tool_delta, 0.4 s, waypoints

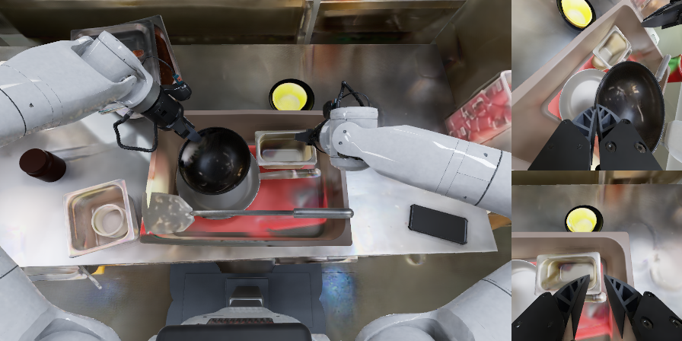R 175 673 309, 1 91 42, 100 0 -1, 25. L -135 653 303, 49 86 -14, 56 -43 -71, 3. Camera 857, 2 95 32, 100 -2 0

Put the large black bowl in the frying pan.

R500500500500500500499 L481468568503501500497
